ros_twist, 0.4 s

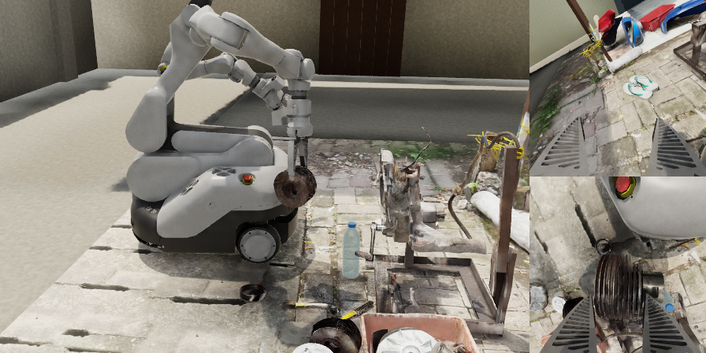R 325 -341 433, 0 -21 -98, 49 86 -18, 83. L 355 285 465, 80 3 -60, -28 -87 -41, 119. Base. Camera 249 -2117 1056, -2 94 -34, 100 2 0

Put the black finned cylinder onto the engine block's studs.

right_twist: {linear: {x: 0.000, y: 0.000, z: 0.000}, angular: {x: 0.00, y: 0.00, z: 0.00}}
right_gripper: {position: 0.060}
left_twist: {linear: {x: 0.000, y: 0.000, z: 0.000}, angular: {x: 0.00, y: 0.00, z: 0.00}}
left_gripper: {position: 0.120}
cmd_vel: {linear: {x: 0.049, y: -0.007}, angular: {z: -0.056}}
